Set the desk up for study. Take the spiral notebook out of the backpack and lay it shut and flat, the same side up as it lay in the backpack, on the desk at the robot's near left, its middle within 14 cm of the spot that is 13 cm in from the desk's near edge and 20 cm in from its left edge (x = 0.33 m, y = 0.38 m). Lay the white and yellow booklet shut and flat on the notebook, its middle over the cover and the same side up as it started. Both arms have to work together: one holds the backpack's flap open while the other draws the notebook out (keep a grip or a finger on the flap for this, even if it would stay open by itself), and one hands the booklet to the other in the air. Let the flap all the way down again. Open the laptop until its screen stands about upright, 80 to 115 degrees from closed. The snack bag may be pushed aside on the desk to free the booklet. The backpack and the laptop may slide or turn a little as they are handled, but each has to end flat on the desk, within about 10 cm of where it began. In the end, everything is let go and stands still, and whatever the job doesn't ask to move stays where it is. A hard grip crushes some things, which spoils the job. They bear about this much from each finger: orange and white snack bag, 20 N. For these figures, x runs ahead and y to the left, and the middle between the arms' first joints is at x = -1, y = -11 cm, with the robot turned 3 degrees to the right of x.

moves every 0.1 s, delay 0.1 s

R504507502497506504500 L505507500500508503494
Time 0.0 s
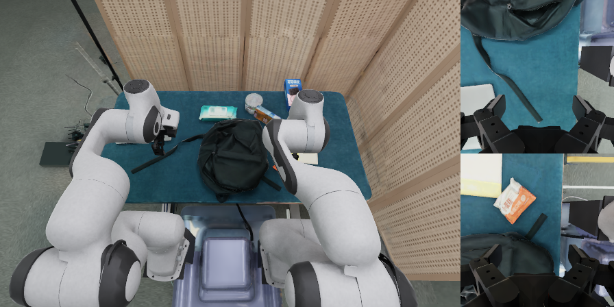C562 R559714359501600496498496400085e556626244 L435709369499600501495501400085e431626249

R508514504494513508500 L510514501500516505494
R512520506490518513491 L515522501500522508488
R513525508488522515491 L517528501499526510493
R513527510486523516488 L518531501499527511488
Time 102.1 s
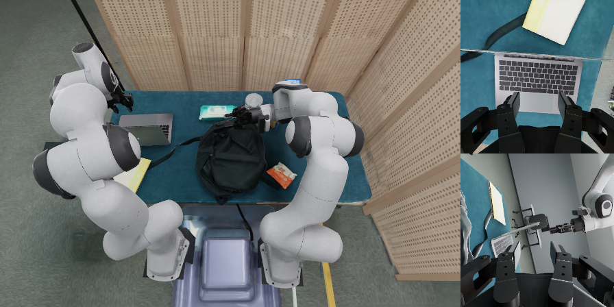C562 R495729413402501480495403522040e569646340 L380717418500600500401500489050e422622309

hold
hold
hold
hold
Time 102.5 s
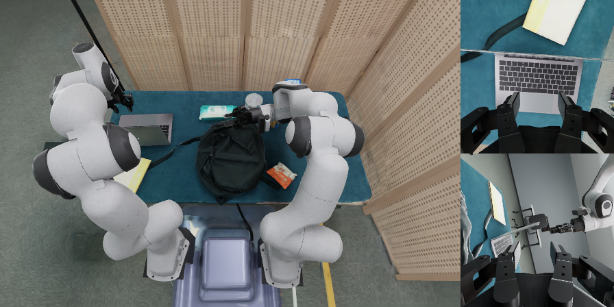C562 R495729413402501480495403522040e569646340 L380717417500600500401500489050e422622309

hold
hold
hold
hold
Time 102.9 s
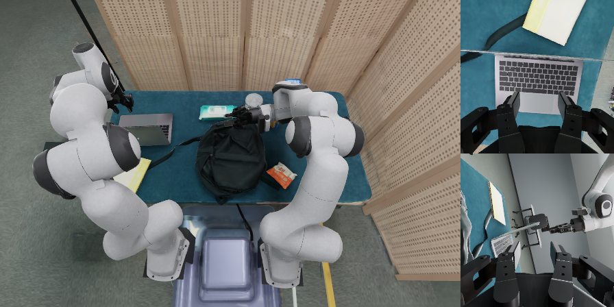C562 R495729413402501480495403522040e569646340 L380717417500600500401500489050e422622309

done
